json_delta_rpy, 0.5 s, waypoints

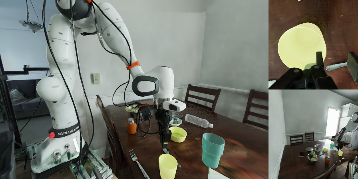R 283 -386 134, -8 -8 -99, 69 71 -11, 36. Camera -115 -600 485, 70 69 -21, 70 -72 -3

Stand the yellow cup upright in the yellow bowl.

{"arm": {"position": {"x": -0.8, "y": -16.6, "z": -61.4}, "rotation": {"roll": 0.0, "pitch": 0.4, "yaw": 0.2}, "grip": 0.40}}
